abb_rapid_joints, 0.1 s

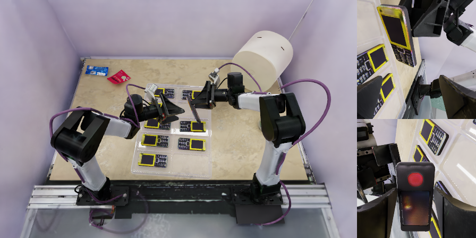R joints 10 115 64 13 -62 36, 384 -70 109, 19 94 -29, 25 -33 -91, 55. L joints -25 103 38 53 41 -67, 315 8 133, 39 -91 -17, -17 -25 95, 86. Camera -111 11 859, 48 -1 -88, 0 -100 1
T_ROB_R: MoveAbsJ [10.5,115.0,63.8,12.6,-62.2,36.1], vmax, fine, tool0;
T_ROB_R: g_MoveTo 54.9;
T_ROB_L: MoveAbsJ [-25.0,103.1,37.6,53.2,41.0,-66.6], vmax, fine, tool0;
T_ROB_L: g_MoveTo 86.3;

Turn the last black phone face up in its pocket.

T_ROB_R: MoveAbsJ [10.1,113.2,52.1,47.6,-58.7,70.7], vmax, fine, tool0;
T_ROB_R: g_MoveTo 41.5;
T_ROB_L: MoveAbsJ [-27.2,105.0,35.2,69.2,26.0,-88.6], vmax, fine, tool0;
T_ROB_L: g_MoveTo 87.2;
